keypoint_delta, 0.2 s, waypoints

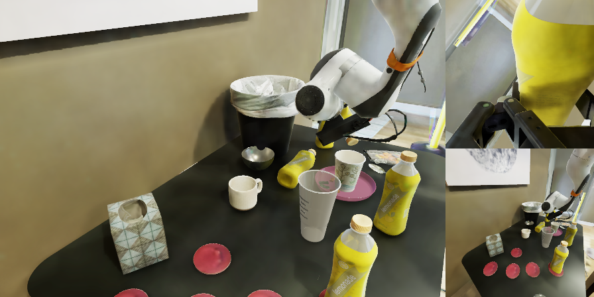R 362 330 888, 51 35 78, -78 56 27, 60. Camera 564, -2 46 89, 100 5 0

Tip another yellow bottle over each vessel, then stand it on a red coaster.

R498492506469532506532490482
